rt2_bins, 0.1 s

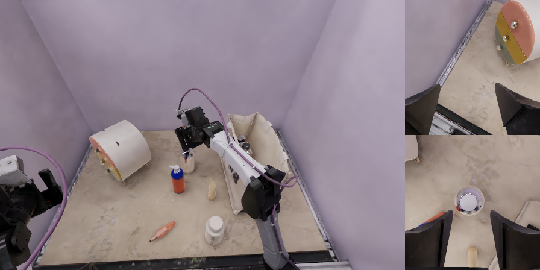R 479 -12 206, 60 37 -71, 52 -85 0, 59. L 190 409 329, 80 43 -43, 47 -88 0, 87. Camera -86 -33 839, 70 -5 -71, -5 -100 2

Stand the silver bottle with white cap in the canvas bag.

0 129 130 124 128 128 128 78 128 128 128 128 128 128 0
